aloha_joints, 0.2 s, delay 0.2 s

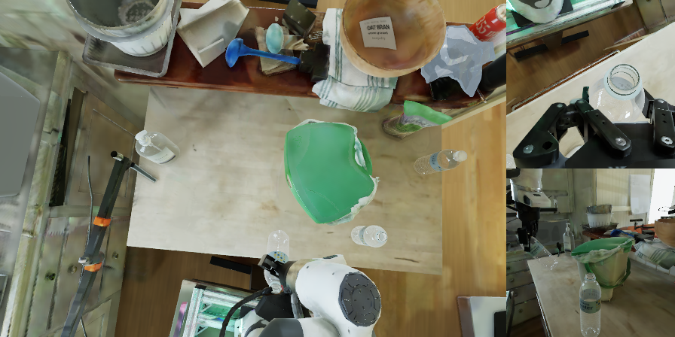R joints 27 -58 -27 -155 -7 96 32, 251 29 231, -14 25 -96, 34 92 19, 60. Camera 384 120 995, 14 3 -99, 23 -97 0
[0.474, -1.004, -0.476, -2.708, -0.122, 1.683, 0.556, 0.68]

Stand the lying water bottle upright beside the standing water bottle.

[0.448, -0.901, -0.612, -2.584, -0.201, 1.550, 0.439, 0.22]
